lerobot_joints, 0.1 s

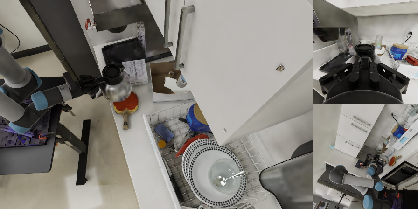R joints -218 -76 152 -218 -27 -35, 494 62 240, 83 48 -27, 50 -86 1, 22. Camera 730 -513 1076, 4 45 -89, 100 -7 0
{"j1.pos": -218.3, "j2.pos": -76.3, "j3.pos": 151.5, "j4.pos": -217.7, "j5.pos": -26.5, "j6.pos": -34.9, "grip.pos": 26}

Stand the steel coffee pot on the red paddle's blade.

{"j1.pos": -219.4, "j2.pos": -74.8, "j3.pos": 149.6, "j4.pos": -214.5, "j5.pos": -25.1, "j6.pos": -37.4, "grip.pos": 0}
